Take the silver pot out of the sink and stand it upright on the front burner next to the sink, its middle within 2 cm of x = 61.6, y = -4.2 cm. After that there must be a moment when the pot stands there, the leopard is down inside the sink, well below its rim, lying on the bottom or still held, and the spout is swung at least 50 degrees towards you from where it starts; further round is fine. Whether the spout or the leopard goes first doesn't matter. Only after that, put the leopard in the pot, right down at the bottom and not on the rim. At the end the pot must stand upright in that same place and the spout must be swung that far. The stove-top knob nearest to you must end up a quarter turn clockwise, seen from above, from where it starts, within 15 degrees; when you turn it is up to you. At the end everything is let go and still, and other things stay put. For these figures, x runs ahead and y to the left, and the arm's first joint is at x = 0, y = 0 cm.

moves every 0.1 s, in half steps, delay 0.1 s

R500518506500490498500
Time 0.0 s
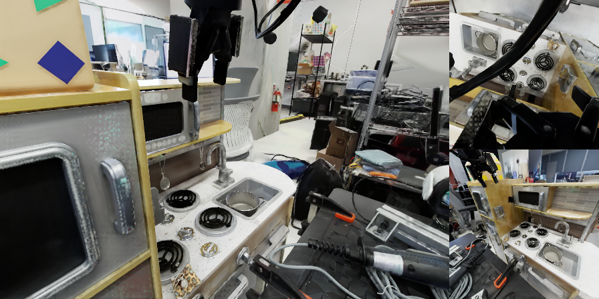C521 R497513341492596525456519412085e604404284

R500538510498482496500
R501566518498468494492
R499586526496460494492
R499576526498464496494
R499578530498462494496
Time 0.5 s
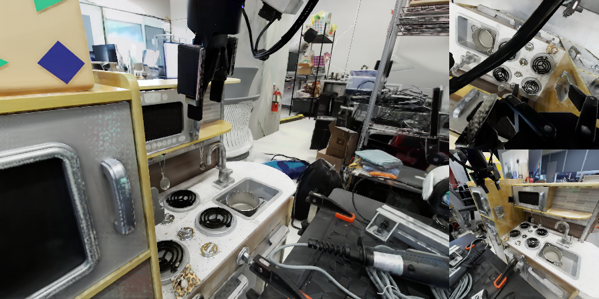C521 R497521342491597522469519407076e601404287

R499580530498458494500
R499564526498464496500
R499572530498462496495
R499578532498458496495
R499566528500464496500
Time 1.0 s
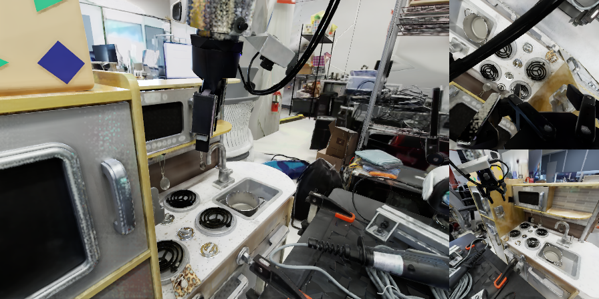C521 R497535346491598517491517402069e593406295

R499574530498462496495
R497580532498458494495
R495564530500464496500
R493572534500462496500
R491578536498458496500
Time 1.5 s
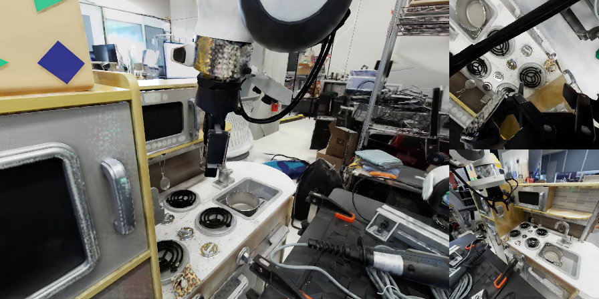C521 R498549349491599513514514402062e585410303

R491564532498464496500
R489572536498462496491
R487580536498458496491
R487566530498464498493
R487574532498462498496
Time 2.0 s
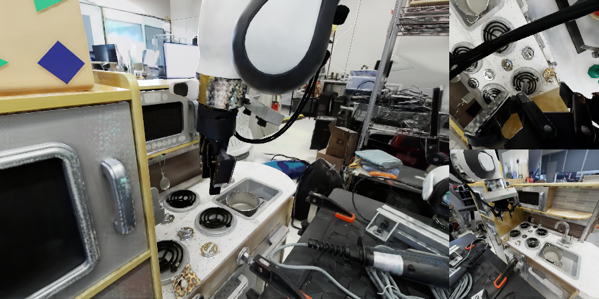C521 R499562353493599509536511408052e578416313

R487580532498458496495
R487568528498464498500
R487574528496460498495
R487582530496458498495
R487568528496464498500
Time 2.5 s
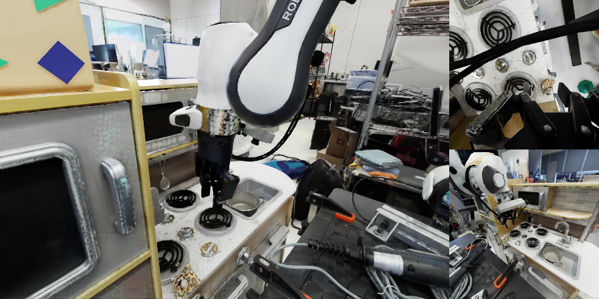C521 R499575356495600505557507418045e571424322

R485576531496462498495
R485578531496460498495
R485568527498464498500
R487566524496466498500
R487558522498470498500
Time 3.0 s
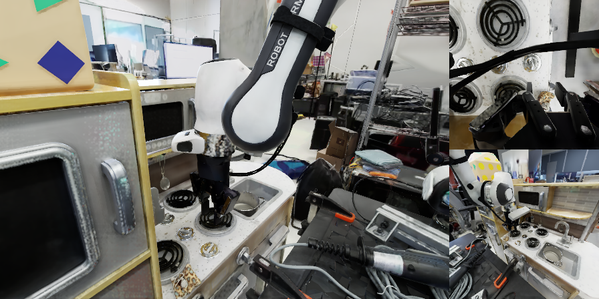C521 R499588360498600502574503432038e567433331

R489550522498472498500
R491542520498476498500
R495534518498480498500
R497524516498484498500
R496520514498486498494
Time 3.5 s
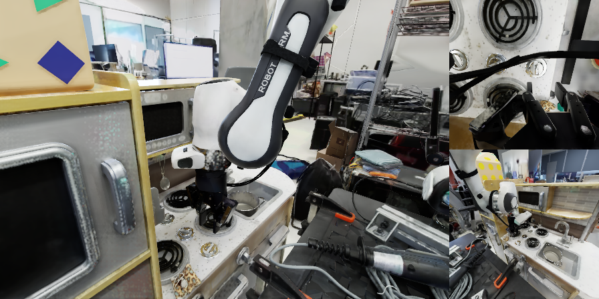C521 R498597362499600501582502443038e564441336

R498518512498488498494
R498518512498488498495
R500520512498486496500
R500518510498488496500
R500512510498490496500
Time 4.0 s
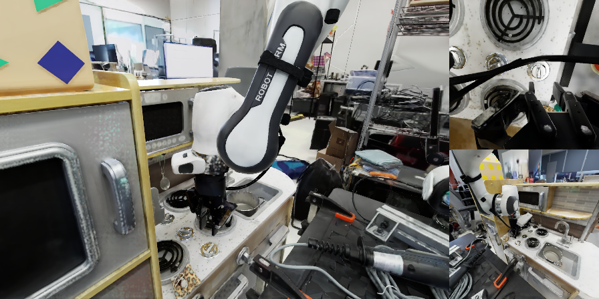C521 R498600364499600500586501448032e563444338

R500508508500492498500
R502502506500494498500
R502500506
R502500506
R502500506
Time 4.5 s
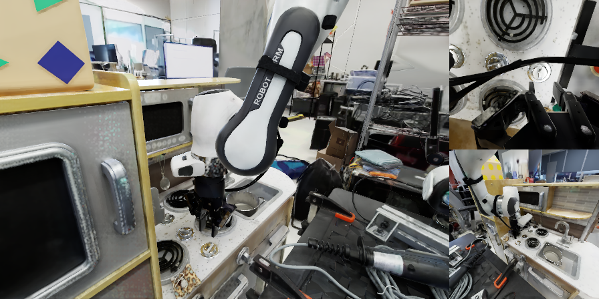C521 R497601364499600500587501450032e563445339

R504500506
R502500504
hold
hold
hold
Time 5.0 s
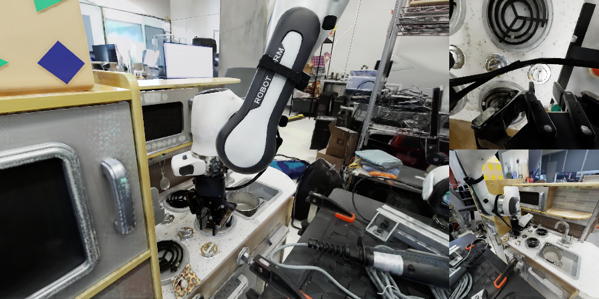C521 R498601365500600500587500451032e564446340

hold
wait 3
R502518500
R502536498500498500500
R502534500
R500542502
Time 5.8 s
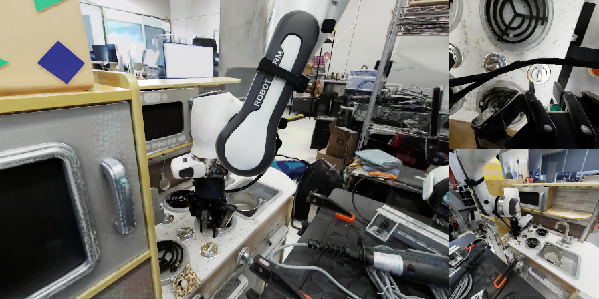C521 R498603364500600499588499452032e563447340

R498542504
R496540506502498502500
R494534506
R492530506504498504500
R490526506504496504500
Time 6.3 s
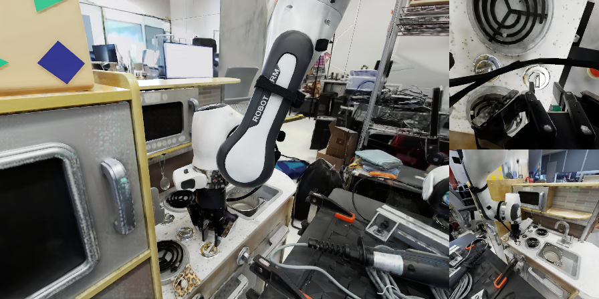C521 R499610364502600498588497453032e562452342

R490524504504496506500
R490522504504498506500
R490522504504498506500
R492518504504498504500
R492512506504498504500
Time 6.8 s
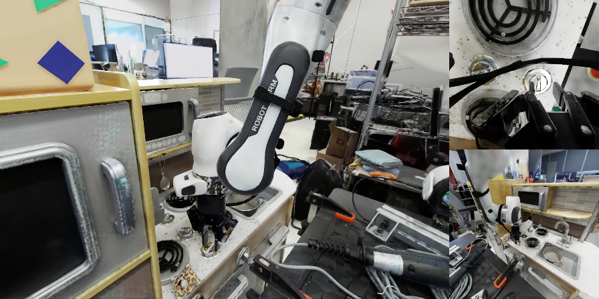C521 R499613364502600498589497454032e561455343

R490508506504498506500
R492504506504498506468
R492504504504500506468
R492502504504500504470
R496502502504500504479
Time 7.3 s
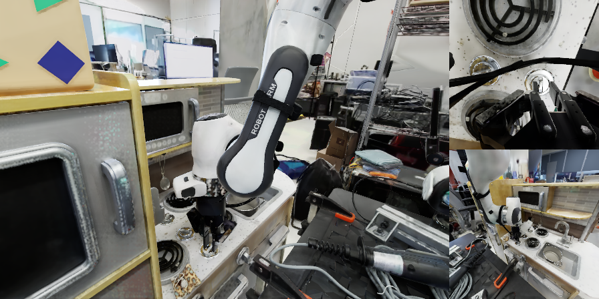C521 R498614364501600498589499454016e560456343

R502504498502500500489
R504504498502500500490
R504504498500502500490
R504504498500502500490
R504504498
R504504498
R504504498
R504504498
R504504498500520500490
R504504498500538500490
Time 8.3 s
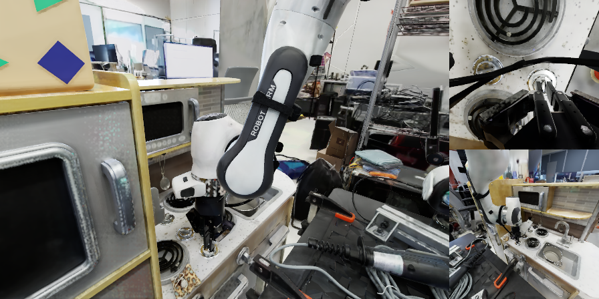C521 R498614365500600499589499455010e559456342

R504504498500574500490
R504504498500602500490
R504504498500626500490
R504504498502640500490
R504504498502648500490
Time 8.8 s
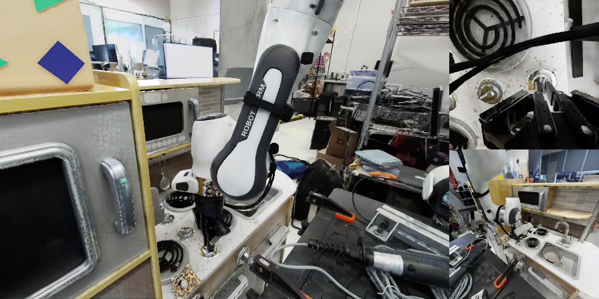C521 R498614365500600499556499417010e556455339

R504504498502652500490
R504504498502636500490
R504504498502620500490
R504504496500592502490
R504504496500570502490
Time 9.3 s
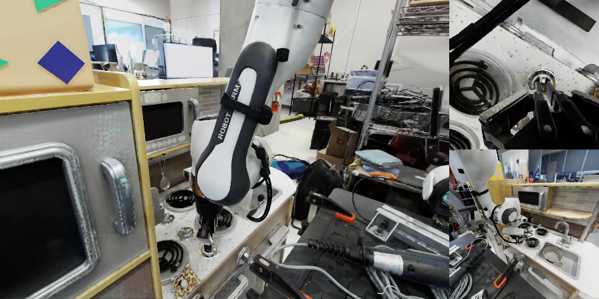C521 R498614365501600500476500403010e550454331

R504504496500546502490
R504504496500528502490
R504504496500518502490
R504504496500514502490
R504504496500512502490
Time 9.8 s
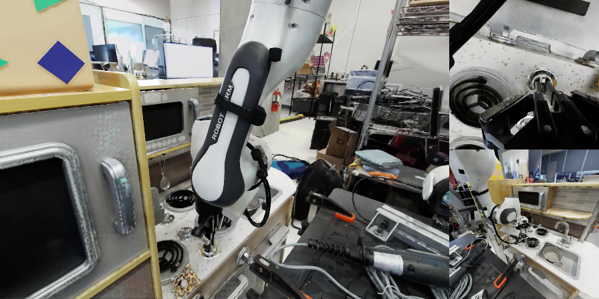C521 R498614365500600500456500410010e549454330

R504504496500510500490
R504504496500510500490
R504504496500510500490
R504504496500508500490
R504504496
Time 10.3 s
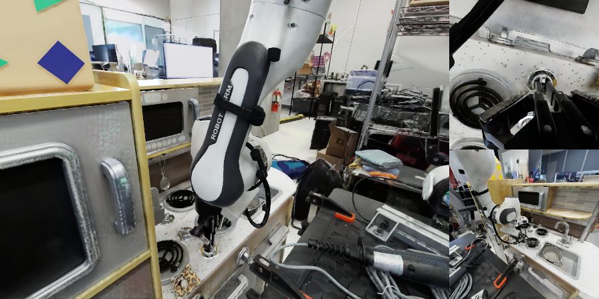C521 R498614365500600500453500412010e549454329

R504504496
R504504496
R504504496500502500525
R504504496500502500525
R504504496500502500525
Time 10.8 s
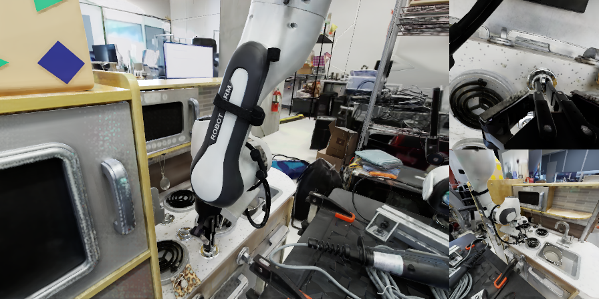C521 R498614365500600500453500412014e549454329

R506502496500502500516
R504498496500502500508
R502496496
R502494496
R500494498
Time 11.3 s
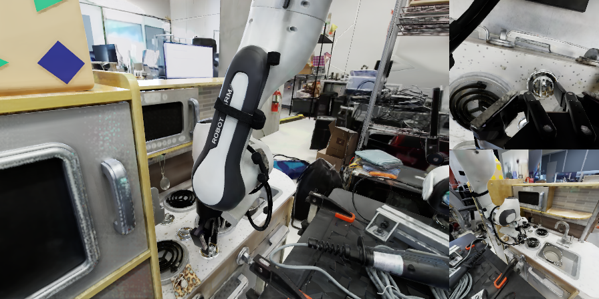C521 R498615365500600500452500412035e548455329

R502494498
R502494500
R502494500
R502494500
R502464502
R504436506
R519408533498504502500
R536390559496506504500
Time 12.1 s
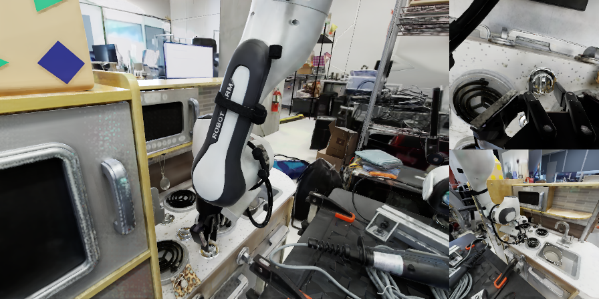C521 R498612366499600501451501413035e550452329

R551416576494508504500
R561448584492506504500
R559480580492504504500
R542500555490500502500
R534510551490498502500
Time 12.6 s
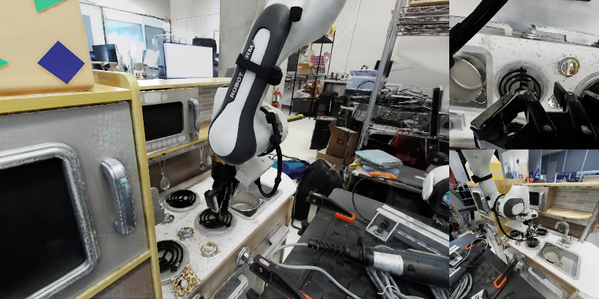C521 R506599382495600503445500417035e559443334

R526512555492498504500
R526516569492500504500
R518518561492498504500
R520522569492500504500
R521524575492500506500
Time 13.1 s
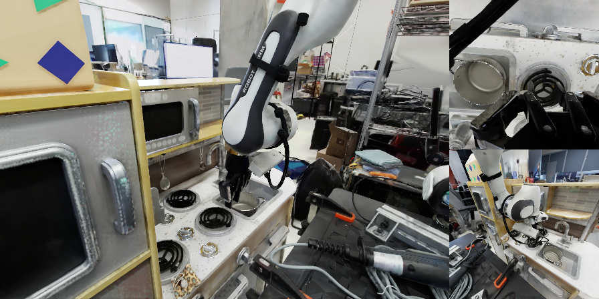C521 R514599393493600502442498419035e566444340

R523526583492500506500
R516526569492498506500
R519526573492500506500
R519526575492500506500
R521526583492500506500
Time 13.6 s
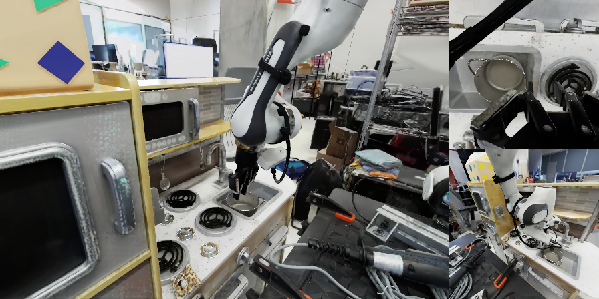C521 R520600406490600502439496421035e572448347

R514524570492498506500
R519526573492500508500
R521526577492500508500
R525528587492500508500
R519526573492500508500
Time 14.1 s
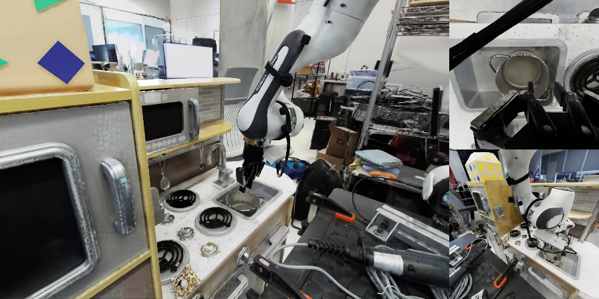C521 R526602419488599502436493424035e577452353

R518530571494500508500
R514532566494500508500
R514532562494498508500
R512532556492498506500
R510530550492498506500
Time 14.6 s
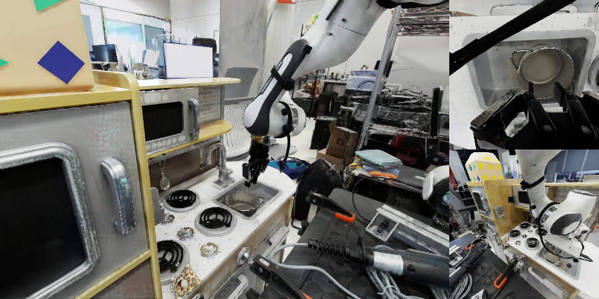C521 R532604430486599502433492426035e582458357

R503526538494496506500
R501526530494496506500
R501528522494494506500
R501530520494494504500
R503530520494494504500
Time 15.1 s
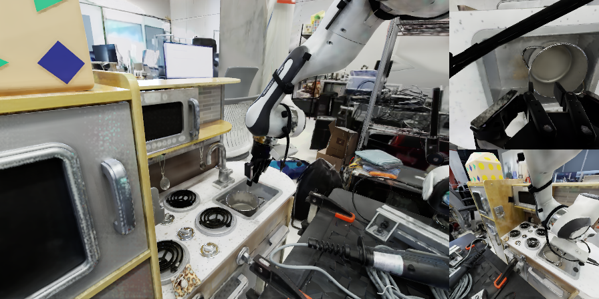C521 R534606435485599501433491427035e584463360

R505530520494494504500
R507528520494494504500
R505526518494494504500
R502522514494494504500
R500518510496494504500
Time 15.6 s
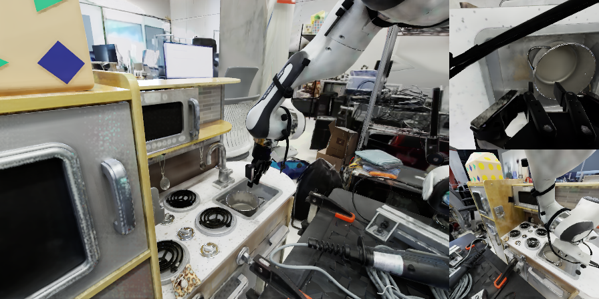C521 R535609437484599501433490427035e585466361

R498514508496494504500
R498514508496494504500
R498512508496496504500
R500510508
R500506504
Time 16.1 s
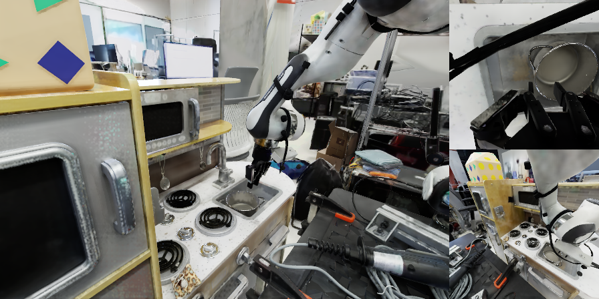C521 R535610438483599499435488425035e586468362

hold
R496498498
R496496496
R500496498
R502498498
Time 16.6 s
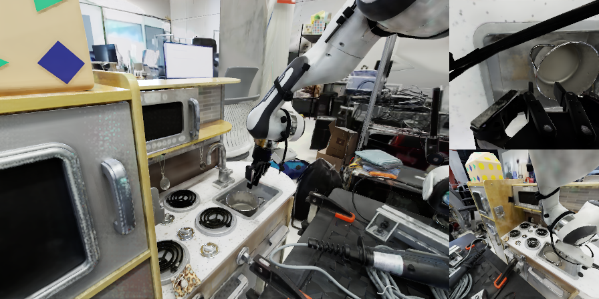C521 R535611439482598499435487425035e586469362

R504498498
R504498498
R504498498
R504498498
R504498498
R504498498
R504498498
R502498498
R502498498
R500496496
R500496498
R500496498
R502496498
R502496498
R502498498
hold
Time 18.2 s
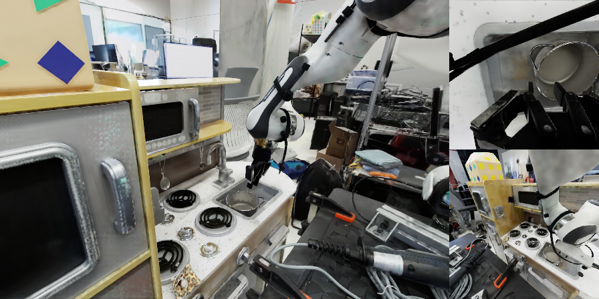C521 R535611439482598499435488425035e586469362

hold
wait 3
R500520500
R500540500
R500538500
R498550504
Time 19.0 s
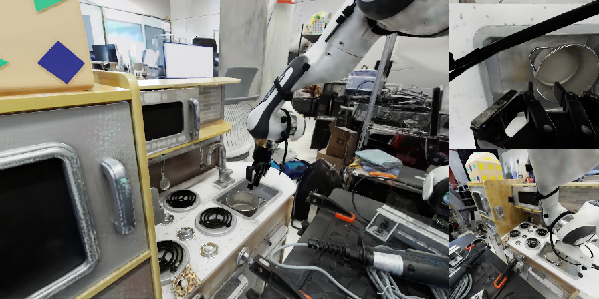C521 R536612438483598498435487425035e586469362

R496554508
R492556514
R491552518
R491548522
R489544524506500502500
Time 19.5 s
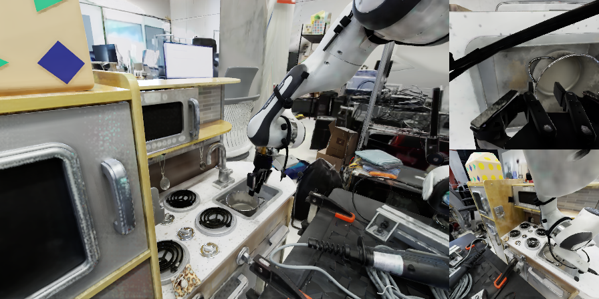C521 R537618435483599496435486426035e586473363

R489542524506500502500
R489542524506500502500
R489542522506500502500
R491540522506500502500
R491534522506500502500
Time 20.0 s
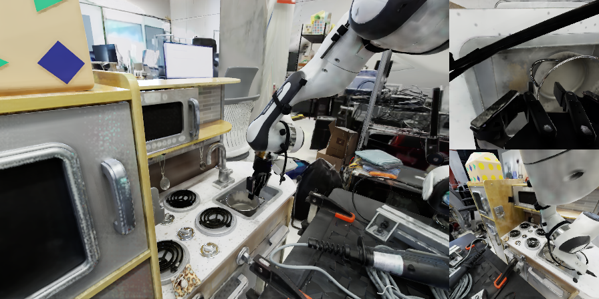C521 R536622435483599496434486426035e585476363

R491528522506500502500
R491524522508500502465
R491520520506498502465
R493520520506498502468
R493520518506498502476
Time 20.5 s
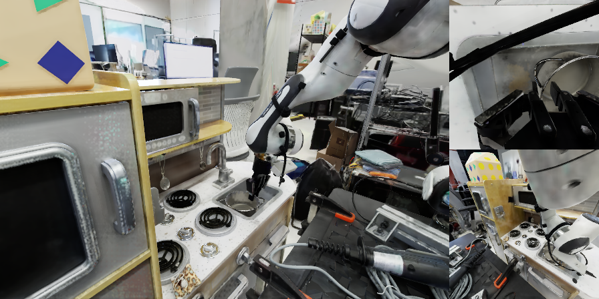C521 R536623436483599496434486426019e585479363

R494516514506498502486
R496510508504498500492
R498510502502498500492
R502510498502498500493
R502510496
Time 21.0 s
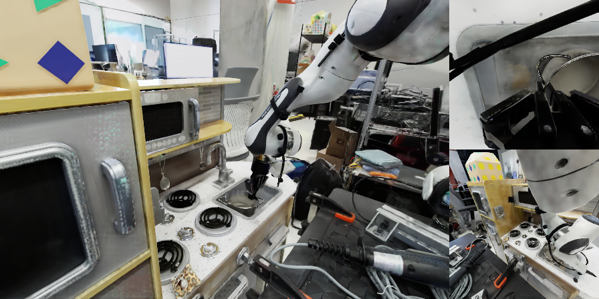C521 R535624439483598498434487426007e585481363

R504510496
R504510496
R504510494
R504510494
R504510494
R504510494
R504510494
R504510494
R504510494
R504510494
R504510494
R506488496
R508468500
R510424502
R514384502
R514344496
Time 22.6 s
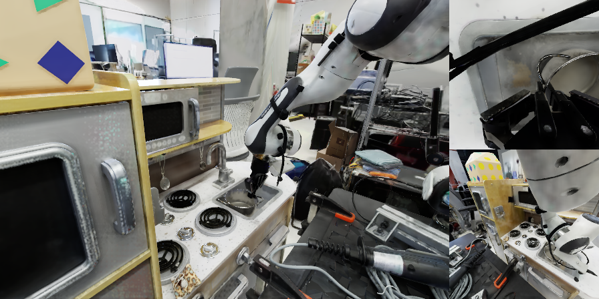C521 R534622441482598500435488425007e585479363

R515320481
R517354467492500498493
R502384434490500498494
R487418406488502498494
R476438391488502498494
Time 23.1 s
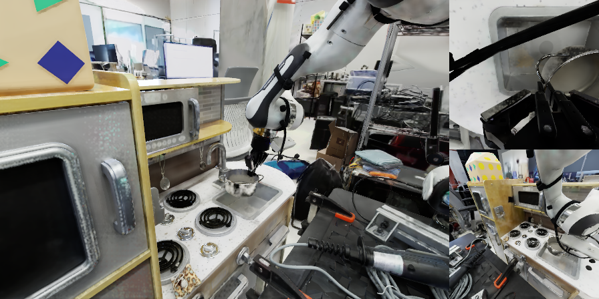C521 R533601444482598503436491424006e586464360

R466452385490504496494
R462460387494504496494
R458466389496504498494
R477468415496504498494
R479470417496504498494
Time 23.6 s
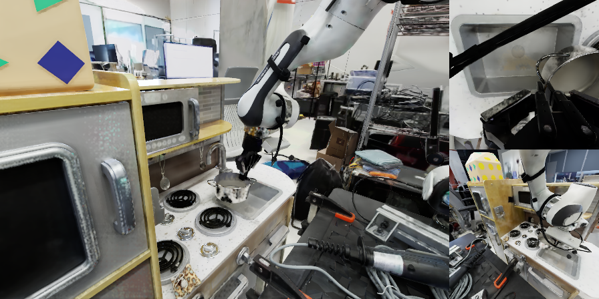C521 R523598428482598500437488424006e582456356

R477468417496506498494
R469468407498506498494
R477468423498506498494
R477472421
R483476427
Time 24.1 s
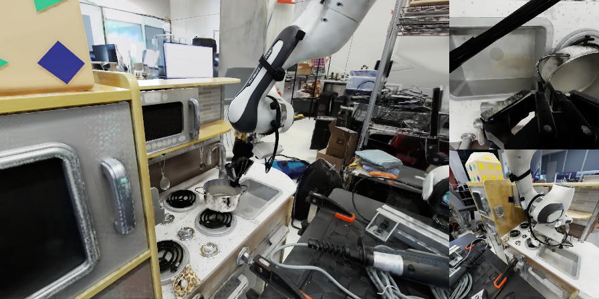C521 R514598417482598500436488424006e577453353

R488480430
R496478444
R504486456
R511492468
R515498475
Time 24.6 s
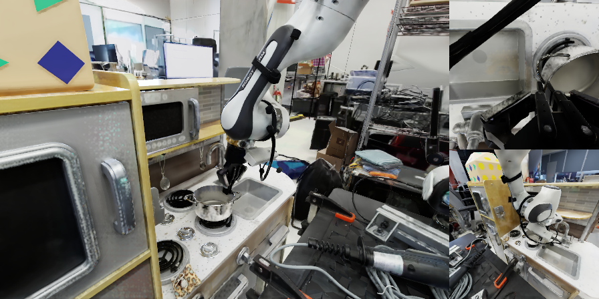C521 R509600408482598499436488424006e573452351

R515502479
R513500482
R511502484
R510504486
R510506488
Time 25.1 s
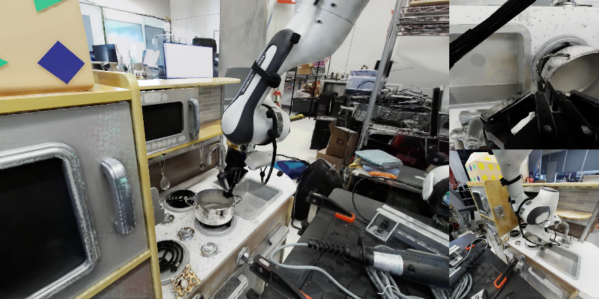C521 R510602407482598499436488424006e573453351

R510506490
R510506490
R510506490
R510506490
R510506490
R510506490
R510506490
R510506490
R510506490
R510506490
R510506490498504498527
R510506490498504498527
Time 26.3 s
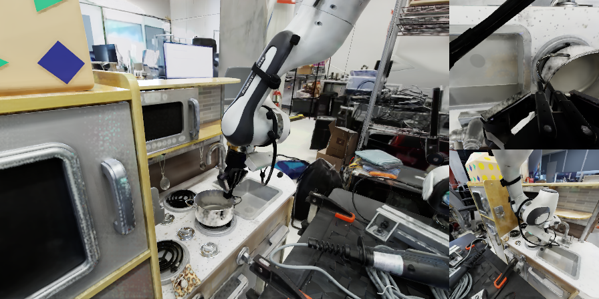C521 R510603407482598499436488424006e573454351

R510506490498504498527
R508504490498504498524
R504496494500502500515
R502488496500502500506
R502486498
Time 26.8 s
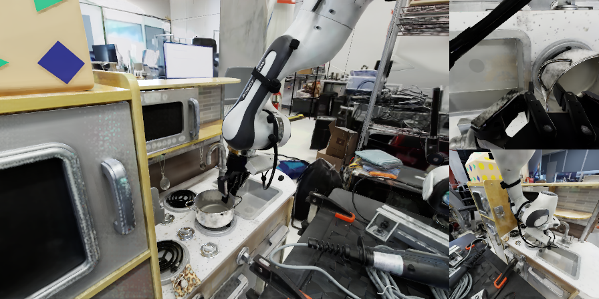C521 R511605406483598499435488425033e572455351

R502486496
R502486496
R502488496
R504490496
R504494494
